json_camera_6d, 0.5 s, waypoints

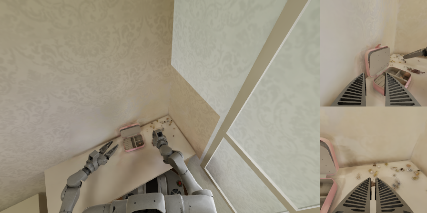R -39 204 1316, -25 -28 93, 95 -25 18, 10. L -338 278 1196, 49 -50 71, 86 39 -32, 46. Camera 1214, -1 -63 -78
{"right": {"position": [-0.039, 0.204, 1.316], "rotation": [-0.177, -0.927, -0.330, 0.952, -0.247, 0.183], "gripper": 0.010}, "left": {"position": [-0.338, 0.278, 1.196], "rotation": [0.110, -0.773, -0.625, 0.864, 0.385, -0.325], "gripper": 0.046}}

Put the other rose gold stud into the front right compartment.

{"right": {"position": [-0.110, 0.257, 1.267], "rotation": [-0.167, -0.926, -0.337, 0.959, -0.232, 0.164], "gripper": 0.007}, "left": {"position": [-0.338, 0.278, 1.196], "rotation": [0.108, -0.774, -0.624, 0.864, 0.383, -0.325], "gripper": 0.048}}
